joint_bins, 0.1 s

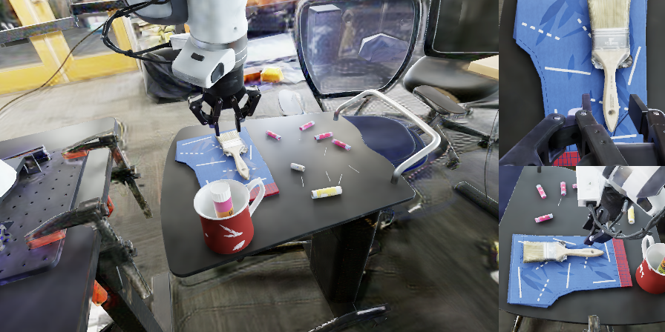R joints -6 23 13 -143 44 164 56, 439 77 117, -1 29 -96, 100 -4 -2, 41. Camera 355 -441 414, 18 77 -61, 95 -30 -9

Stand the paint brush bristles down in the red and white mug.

115 142 136 135 136 126 110 117
